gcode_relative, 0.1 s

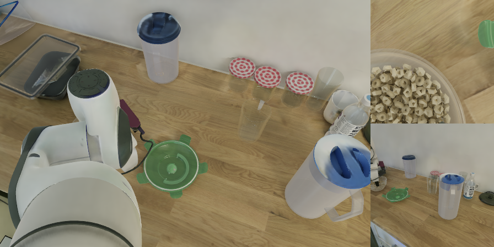R 428 335 92, 8 15 -98, -50 -85 -17, 34. Camera 144 13 806, 51 19 -84, 35 -94 0

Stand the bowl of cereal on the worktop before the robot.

G91 G1 X0.7 Y0.4 Z-6.1 A0.0 B0.0 C0.0 S29.4
